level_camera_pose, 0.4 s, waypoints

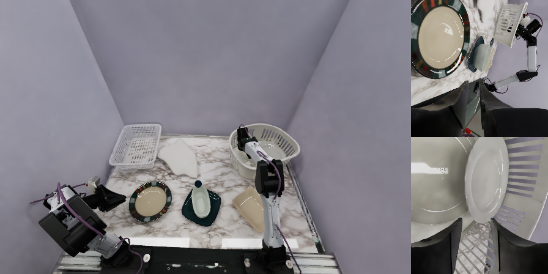R 347 798 658, 64 62 45, 67 -74 5, 47. L -362 735 337, 64 46 61, 33 -89 32, 19. Camera 902, 1 71 71, 100 -2 0
R587699414564562545567426505047 L409684334564546561533411532019

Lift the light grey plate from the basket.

R595711419566561544566425506048 L409684334564546561534411532018
